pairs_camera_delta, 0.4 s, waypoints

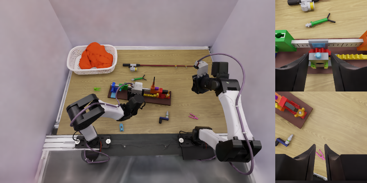R 319 -21 849, -28 -13 95, 90 -38 22, 18. L -8 4 978, 13 -70 71, 99 14 -4, 45. Camera 938, 1 -49 -87

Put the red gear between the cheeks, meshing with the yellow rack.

R: position x=+0 y=+0 z=+0 rotation rx=+0.1 ry=+0.0 rz=+0.0 | L: position x=-2 y=+5 z=+7 rotation rx=-0.1 ry=-0.6 rz=+0.4 grip=-45
